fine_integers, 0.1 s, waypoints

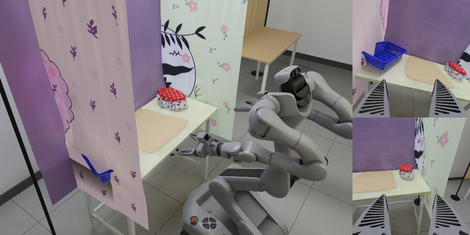R 211 -266 228, 93 -2 -37, -2 -100 1, 119. L 216 264 226, 93 2 -37, 14 -94 31, 119. Base. Camera -636 1233 1282, 57 -60 -56, -73 -69 0
21141,-26646,22789,25890,-201,17492,11901,21599,26369,22624,24255,4423,16439,11854,0,0,0

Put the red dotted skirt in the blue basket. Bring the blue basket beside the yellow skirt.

21129,-26646,22801,25887,-199,17495,11901,21579,26379,22618,24259,4424,16439,11854,973,-153,-129
